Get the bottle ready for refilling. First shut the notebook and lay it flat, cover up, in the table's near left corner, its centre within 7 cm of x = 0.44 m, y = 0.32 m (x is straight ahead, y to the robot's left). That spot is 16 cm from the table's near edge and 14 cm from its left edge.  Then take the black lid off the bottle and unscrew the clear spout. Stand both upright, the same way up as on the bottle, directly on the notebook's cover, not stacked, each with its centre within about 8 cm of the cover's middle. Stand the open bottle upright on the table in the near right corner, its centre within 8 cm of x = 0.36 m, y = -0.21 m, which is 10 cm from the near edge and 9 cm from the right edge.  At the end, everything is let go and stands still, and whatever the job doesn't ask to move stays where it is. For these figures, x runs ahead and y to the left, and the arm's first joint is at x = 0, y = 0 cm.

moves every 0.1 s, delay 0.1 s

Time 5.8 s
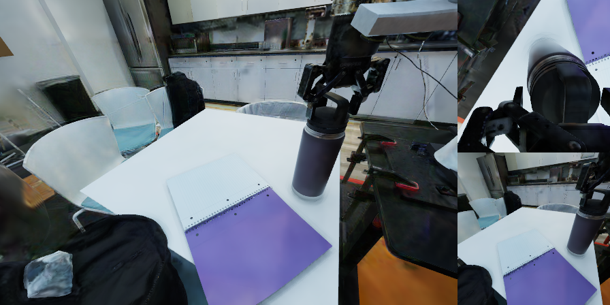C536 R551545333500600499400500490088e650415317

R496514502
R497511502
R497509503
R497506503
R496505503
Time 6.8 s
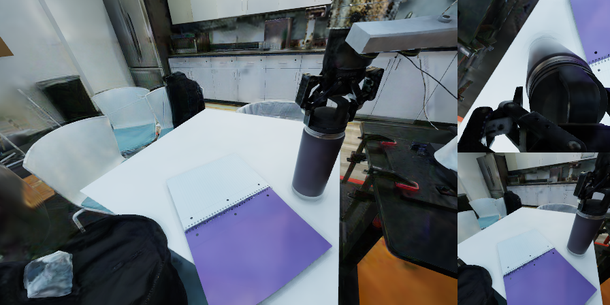C536 R550548334500600500401500490088e647415319

R497499500500500500460
R498499500500500500460
R500500500500500500460
R500500499500500500460
R500500499500500500460
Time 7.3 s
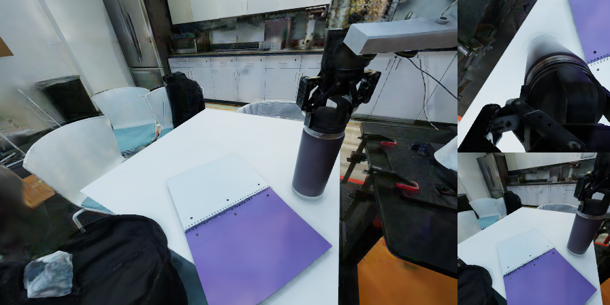C536 R550548334500600500401500489077e646415319

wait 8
R501487501
R501474502
R504470508500498500490
R506465514500496500490
R512468528500491501490
R517472538500487502490
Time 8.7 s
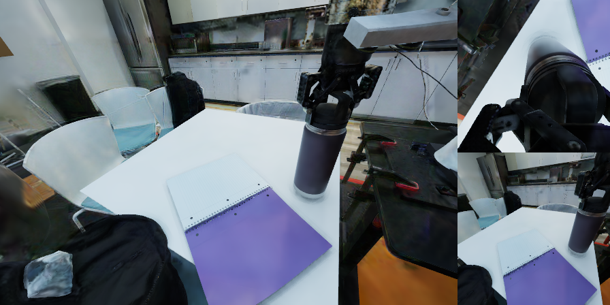C536 R551545336502600500401502488077e648415319

R518477537500487502490
R522482540500486502490
R524484542501485501490
R526484545501484501490
R527484548501484501490
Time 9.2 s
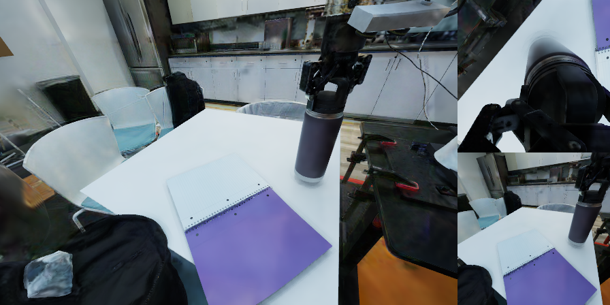C536 R556544351501600499404501474077e652415320

R527483549500483502490
R527483547500483502490
R527483547500483502490
R526484546501483502490
R526484545501483502490
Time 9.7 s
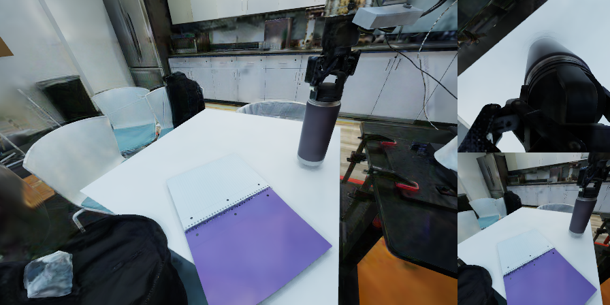C536 R563543367501600499409501459077e653415322

R526484544501483502490
R525484545500483502490
R524485544500483502490
R523485545500483502490
R521486546500483502490
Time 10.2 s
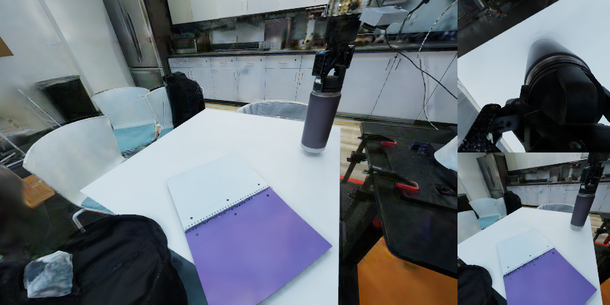C536 R573543384501600500418501443077e654415325

R519486547500483502490
R518486549500482502490
R518487550500482501490
R517487549500483501490
R512487537500487501490
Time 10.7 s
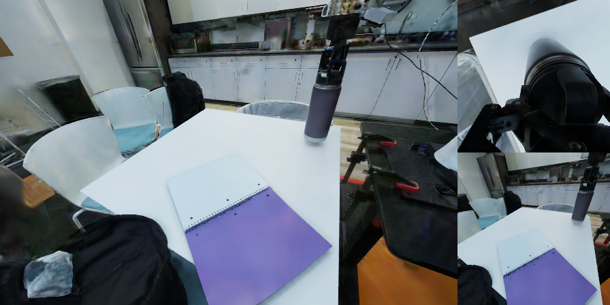C536 R581543401501600500430501429077e653414329

R509490531500488501490
R507493526500488501490
R505492519500490502490
R503497515500493502490
R502500513501495502490
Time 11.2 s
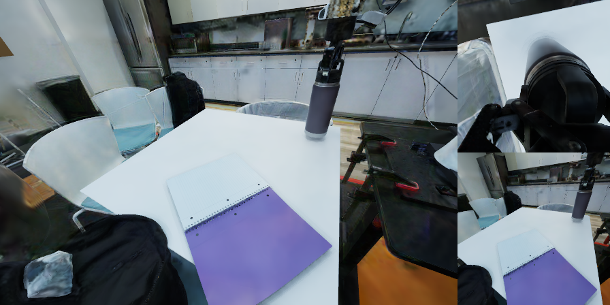C536 R585544408502600499436500423077e649414334

R500502511501496503490
R499502511502496503490
R499498510502497503490
R499493508502497503490
R499491506501497503490
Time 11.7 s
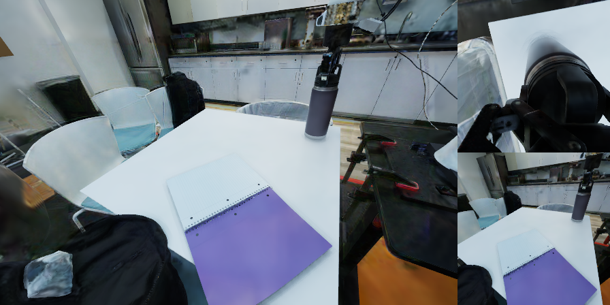C536 R585548410503600499437501422077e647414336

R500491506501497503490
R500491506501497503490
R500491506501497503490
R499491505501498503490
R498492503501498502490
R497492500
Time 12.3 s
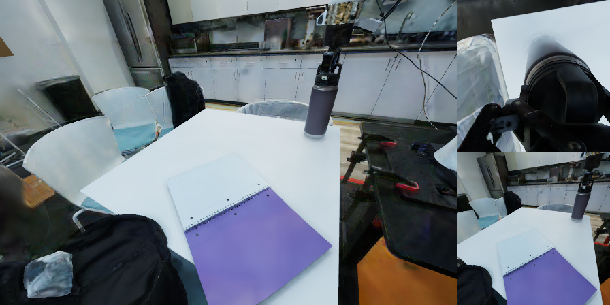C536 R586547411501600499439500421077e647414336

R497497498
R498501497
R499504496
R499507496
R499510496
R499511496
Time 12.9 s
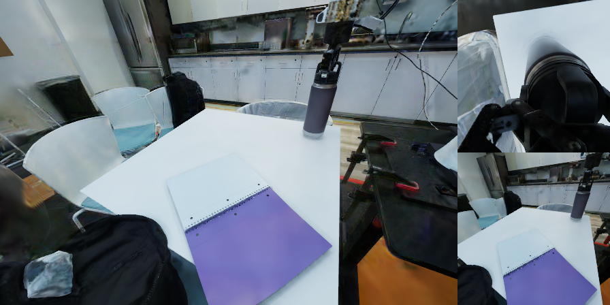C536 R585546412500600500440501420077e648414336

R499511496
R499510496
R499508496
R499507496
R499507496
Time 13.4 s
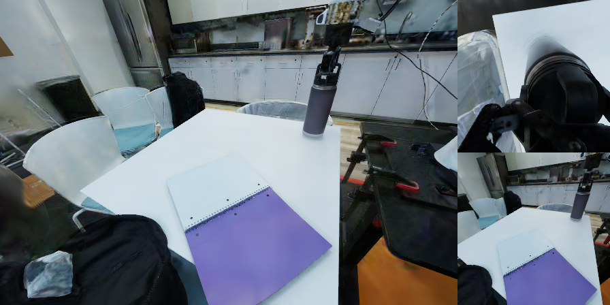C536 R585547412500600500440501420077e647414337

R499506496
R499505497
R500503498
R500503498
R500503498
R500503498
R500503498499501500514
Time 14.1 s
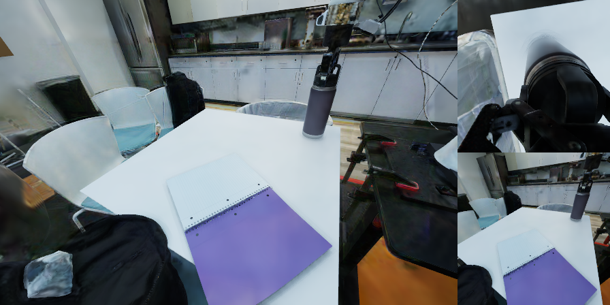C536 R585548411500600500440500420077e647414337

R501503498499501500511
R501503498500500500511
R501503498500500499506
R502504499
R503503499
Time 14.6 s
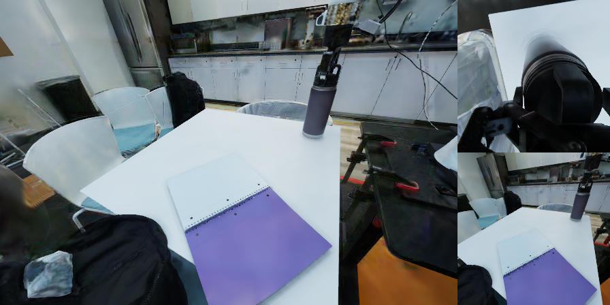C536 R584548411499600500439500421088e648414336

R503503500
R503503500
R503503500
R503503500
R503503500
R503485500
R503468500
R503445500
R502424500
R497422495501499500500
R493429489502498500500
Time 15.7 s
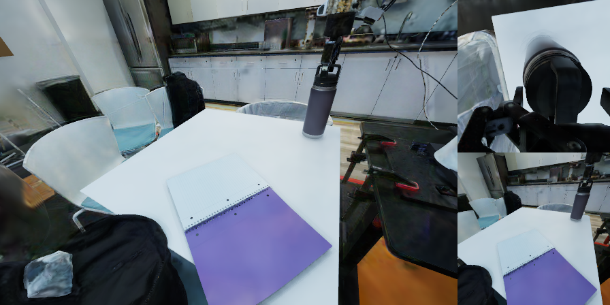C536 R584539411500600499440499420087e651414333

R485452477504493499500
R478473468506488498500
R482486472505490498500
R481496469505489498492
R480500469505489499492
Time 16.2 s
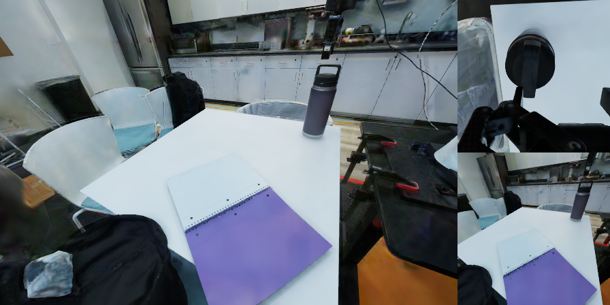C536 R576527403500600503450503414086e658415326

R476501467507487500494
R471502465508486500500
R470502464508486500500
R470502464508486501500
R469503465508486501492
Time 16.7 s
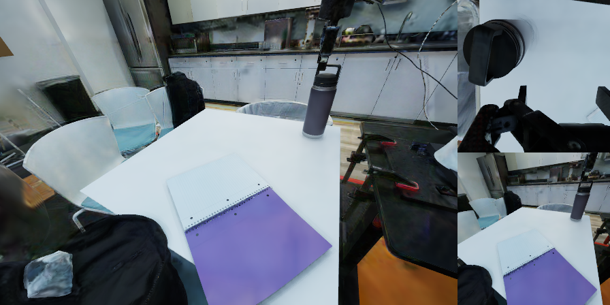C536 R566531390500600509466509406079e657415325

R469504466508486501492
R469505467508486501493
R467506467508486500500
R466507467508486500500
R466507467508486500500
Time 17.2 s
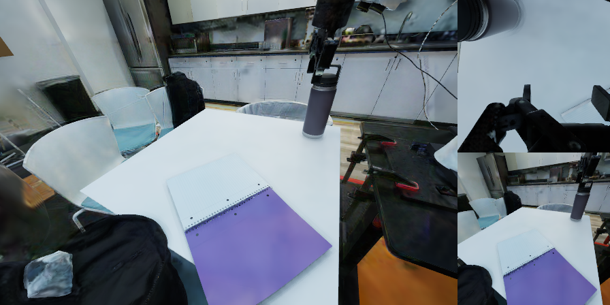C536 R555534377497598517485517403071e654415325

R465507467507486501492
R464507467507486501492
R463506467507486501493
R462506467507486500500
R460505467507486500500
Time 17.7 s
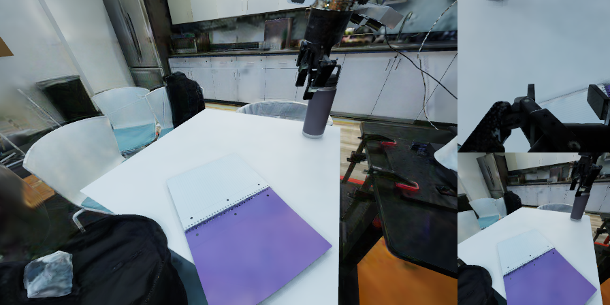C536 R545540363493597524504524403063e647414326

R459505467507486500500
R459506466506486501492
R459507465506485501492
R461508465506485501493
R464510464507485500495
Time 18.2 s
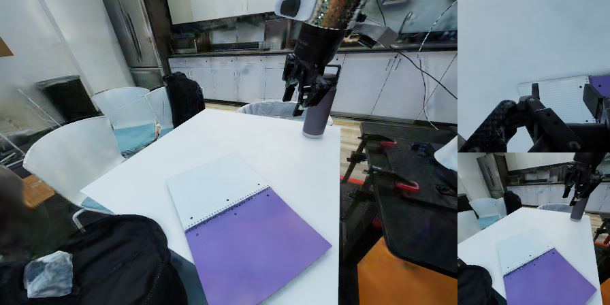C536 R534544350488595530524532408055e638415328

R466512462507485500495
R468513462507485501495
R473516461506487501500
R477518460505490502500
R480519461505493502500
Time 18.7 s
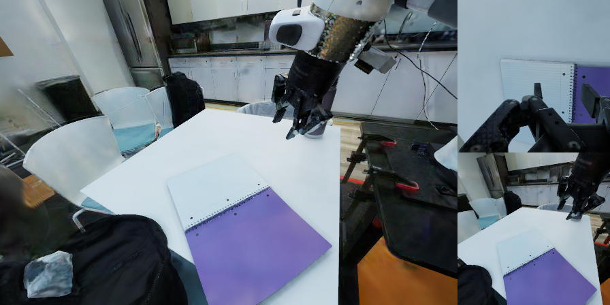C536 R527552335483592534542538418050e627417330

R486520462504496502500
R490521463503499502500
R493521465504501502500
R498521468504502503500
R501521470505502503500
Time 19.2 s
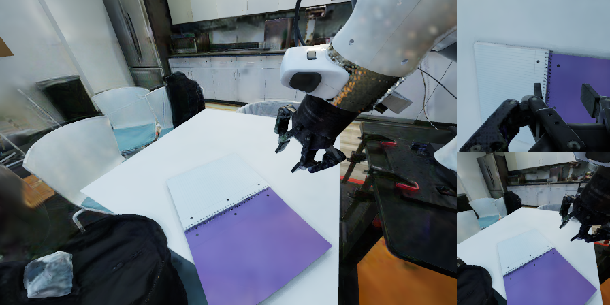C536 R528563320480592534546539420050e616420331

R504521471505502503500
R506521472505502503500
R506521473505503503500
R506521473506503503500
R505521473506503504500
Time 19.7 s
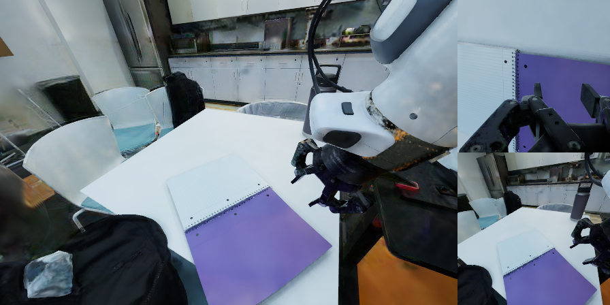C536 R535575308480591536546541421050e607425329

R505522472506502504500
R503520474505502504500
R498513482505502504500
R495510486504502504500
R493506489504502505500
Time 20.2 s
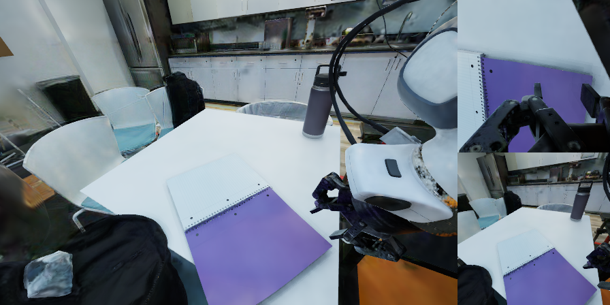C536 R542585297481591537546542422050e599430326

R492505490505502505500
R492503492505502505500
R490501493505502505500
R489500495504502505500
R488498496504502505500
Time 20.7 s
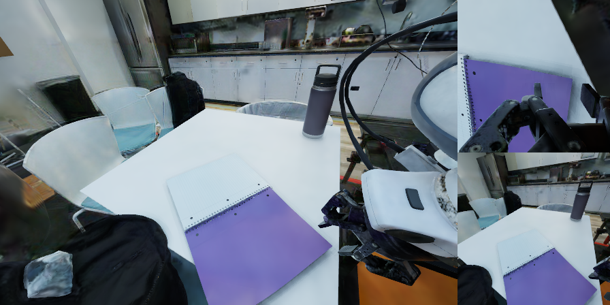C536 R545589293480590538546543422050e596433324

R488498497504502505500
R488497497504501505500
R487497498504501505500
R486495500504501505500
R485493502504502505500
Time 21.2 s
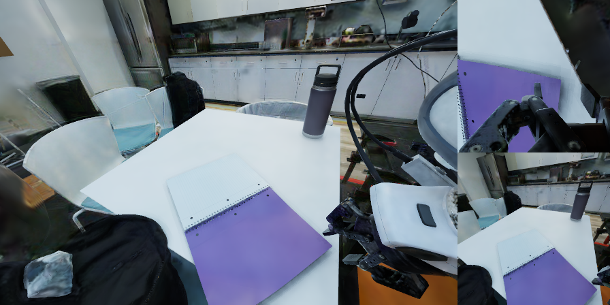C536 R547591291480590538546543422050e594435322

R484492503504502505500
R484491503504502505500
R484491504504502505500
R484491504504501505500
R487492502503501504500
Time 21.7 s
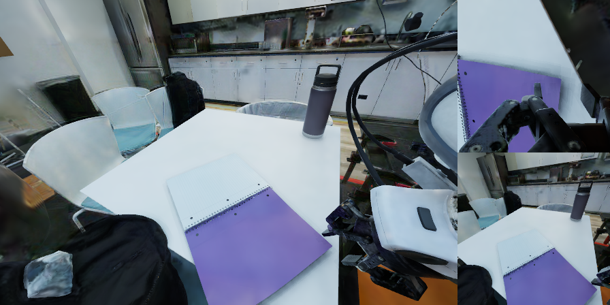C536 R545591291479589540544545422050e593435322

R491494501502501503500
R496496501
R499498502
R501499502
R501500502
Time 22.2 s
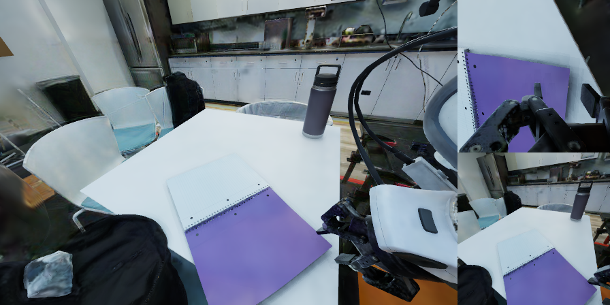C536 R543590291477588542542548423050e593436321

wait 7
R501509502
R500518504
R499520505
R499521504
R496516503
R493511503
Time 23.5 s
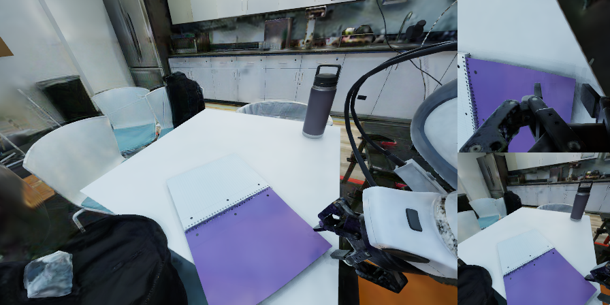C536 R543593294476587544542550424050e592437321

R491508503
R490506503497500499500
R492506502497499499500
R493506500497499499500
R494505500497499498500
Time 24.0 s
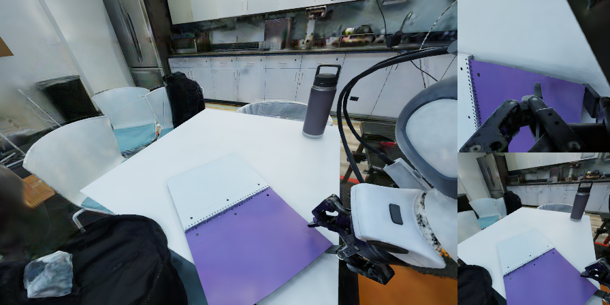C536 R541594298476586544542550425050e591438322

R495505499497500498500
R494499501497500498500
R492494504497500498500
R489478507490498498500
R487462510483497497500
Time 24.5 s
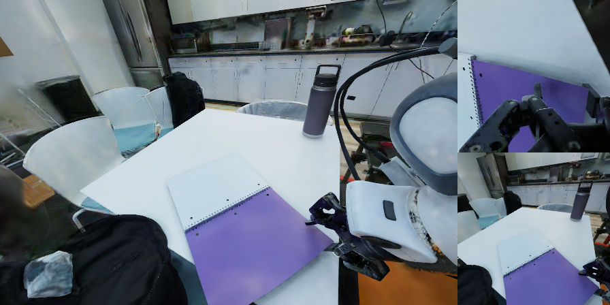C536 R540593298476587543541549423050e593436324

R485448516478495497500
R487439522477495497500
R487435525480495500495
R487436525482495502495
R488442522486495503486
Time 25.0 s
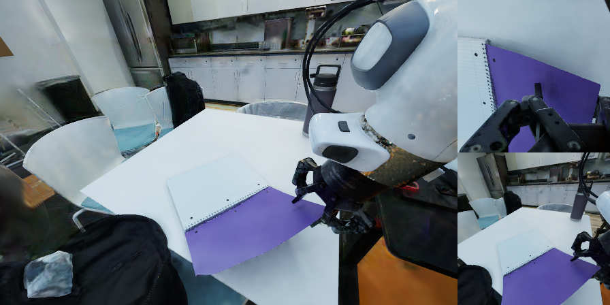C536 R532576304477596517545526415045e606426332

R488448521489495503490
R492460518494496503480
R495469515497497502488
R500480506499497502466
R502487499499498501476
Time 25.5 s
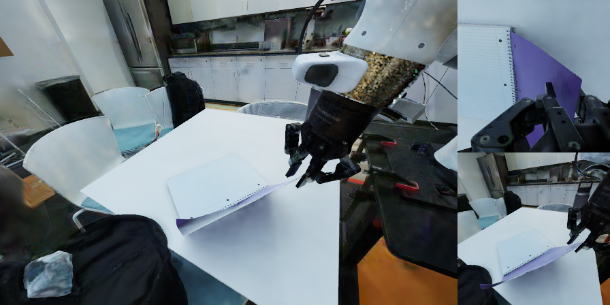C536 R528562311474596509546520414022e619419333

R502492496499498501477
R501494497498498501485
R499495499498498501494
R498496500
R498496500
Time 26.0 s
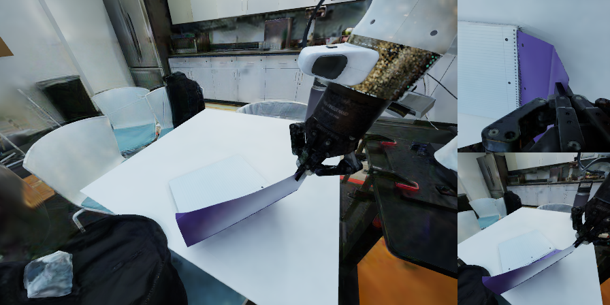C536 R529561310474596509547520414002e621418332

R498496500
R498496500
R498496500
R498497499
R498498499
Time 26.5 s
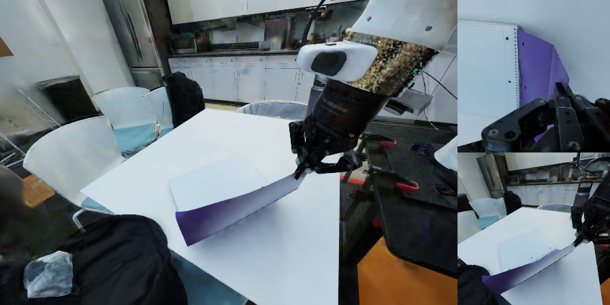C536 R529561310474596507548519414002e622418332

R499499498
hold
hold
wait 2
R509501488498501499498
R519501477496502498498
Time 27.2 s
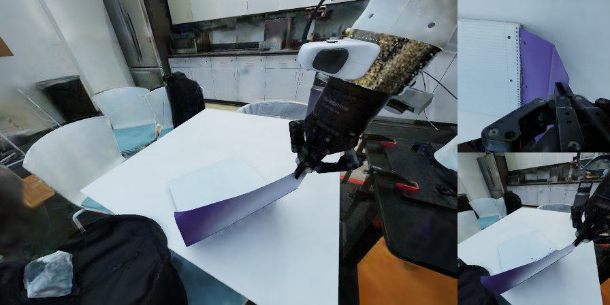C536 R529560309473596506548519414002e623418331

R525501472496502497498
R531500469496502497498
R534500468496502497498
R532500471496502497498
R534500470496502497498
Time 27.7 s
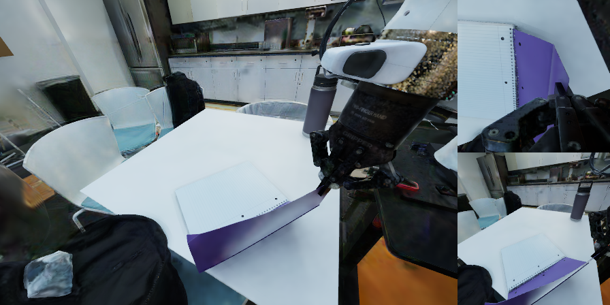C536 R538561297477597499546510412002e627417327

R534500468496502497498
R532500470496501498498
R533500467496501497498
R534500466496501497498
R532500468496502497498
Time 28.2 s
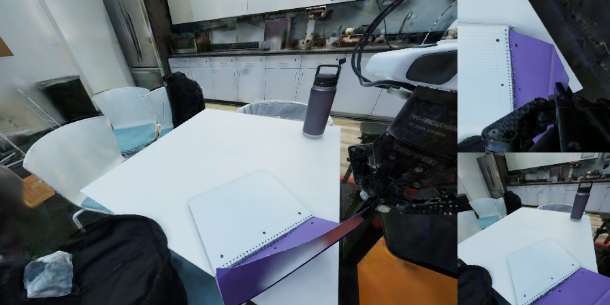C536 R549561286481598493544503410002e634416321

R521494481497501498498
R510489495
R498481514
R491476527
R490477531
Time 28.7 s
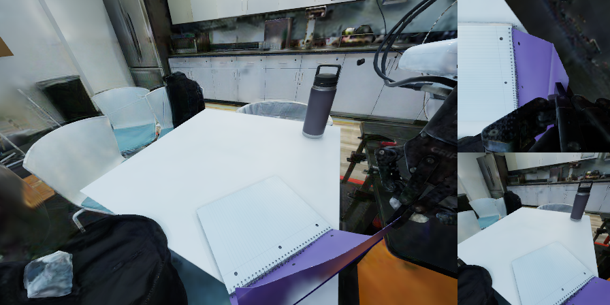C536 R552557285480597491543500410002e641415319

R490480531501499497498
R490486530500499496498
R489490530500499496498
R491495523499500496498
R493499516499500496498
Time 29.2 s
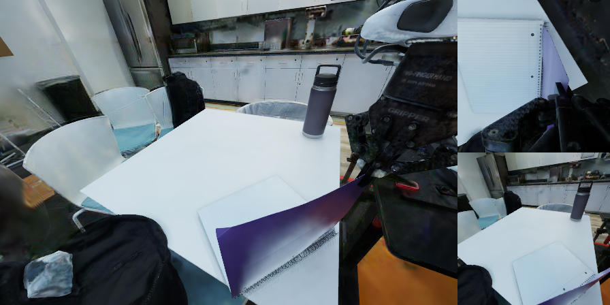C536 R547552298478597492543502410002e646415321

R494503512499500495525
R494506510499500495525
R490512519500500493534
R486518528500499491525
R484522533501499490517
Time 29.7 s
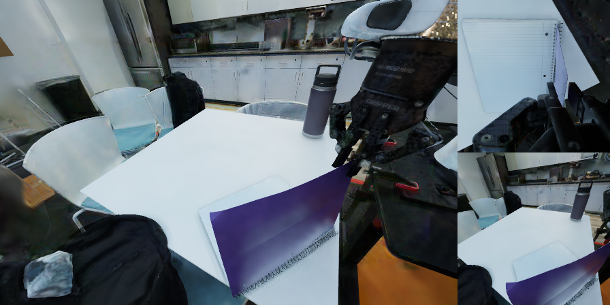C536 R544552305479597493542503409029e643415323

R482526536501499488519
R481529537501499488511
R481529534501499488510
R481533533501499487500
R482536533502500487500
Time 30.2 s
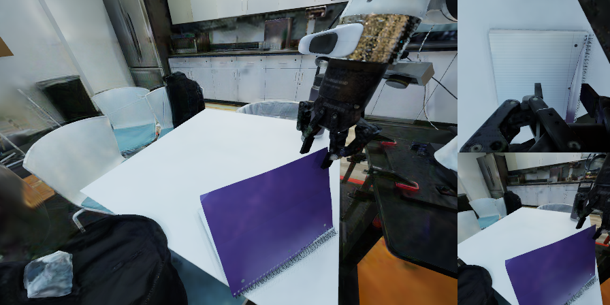C536 R538559320486599496544503410049e631416328

R483537531502501487500
R484541530502502488500
R485545529502502489500
R486545528502502490500
R487546527501503491500
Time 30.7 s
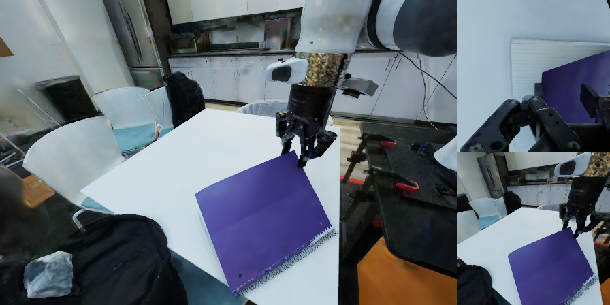C536 R532569331494600499545502411049e616421336

R488544525501503493500
R489541522501503495500
R491534516501502496500
R492528515501502497500
R492524514501502497500
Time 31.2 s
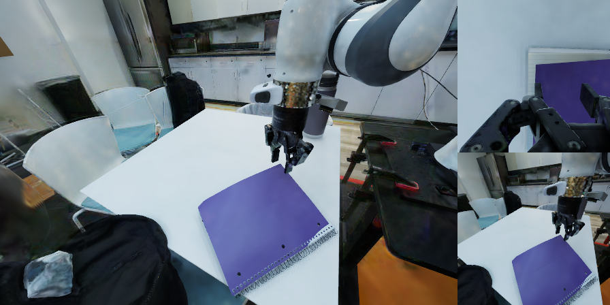C536 R529579338498600498545499411049e606426341

R493520515501502497500
R494519515502502497500
R495518515502501498500
R496518514502501497500
R497518513
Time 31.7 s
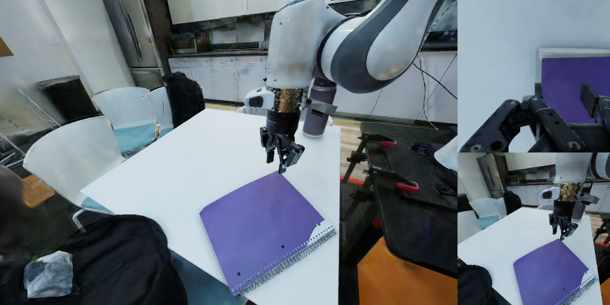C536 R527582341498600499544500410049e603429343

R497519513
R498518511
R500516510
R501514508
R501513507
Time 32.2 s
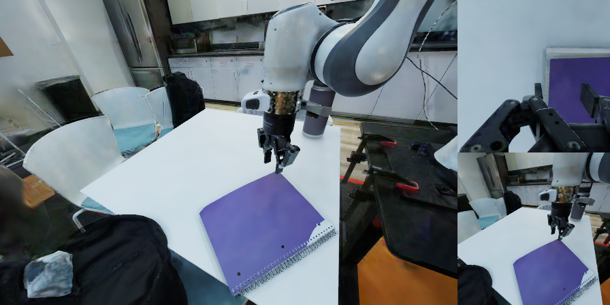C536 R526583343498600499543500410049e601430344

R502512507
R502512507
R502512505
R501509503
R500505501
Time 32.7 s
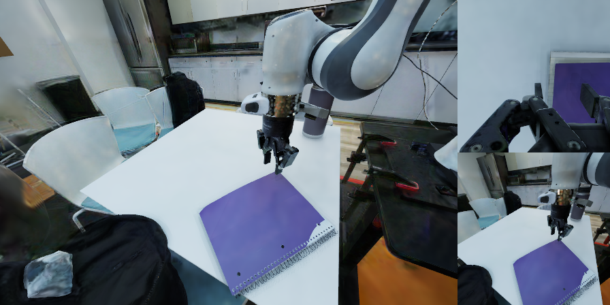C536 R526586344500600500544500410049e599432345

hold
R501498499
R502497499
R502497499
R503497499
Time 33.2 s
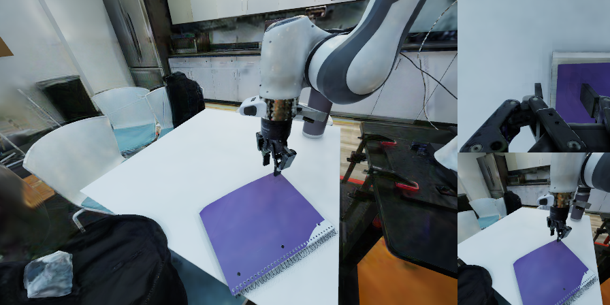C536 R525588345500600500543500410049e598433346

R502497499
R502497499
R501496499
R501496500
R501497500
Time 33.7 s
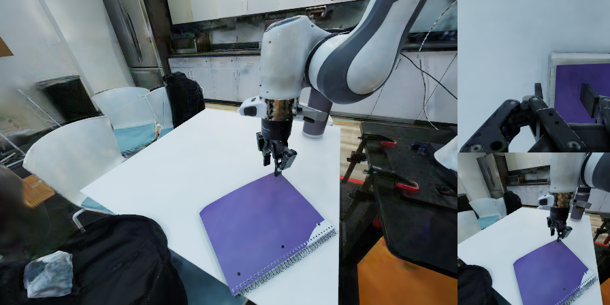C536 R526587344501600500543500410049e598433346

R501498500
hold
R502500500
R502501500
R502501500
R502501500
hold
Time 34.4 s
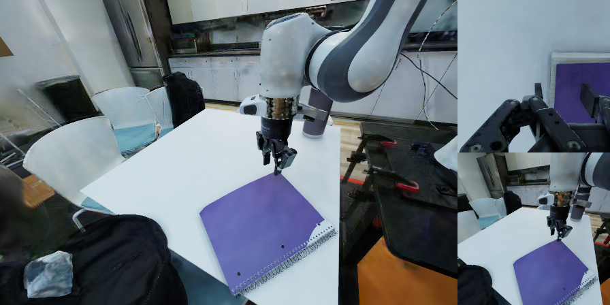C536 R526587344501600500543500410049e598432345

hold
hold
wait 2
R509485511499506501500
R519471522499511501500
R529458532499516501500
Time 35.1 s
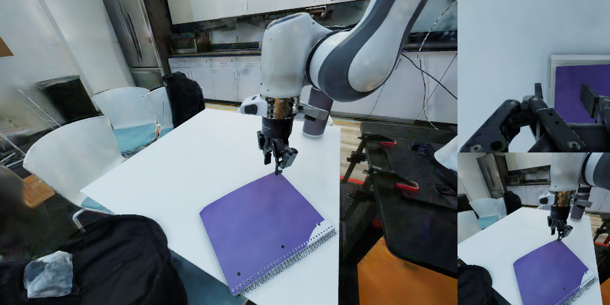C536 R527586345501600500541500409049e600431345

R535450537500518500500
R539446537500518500500
R540446534500518500500
R540447532499517500500
R539448532499517500500
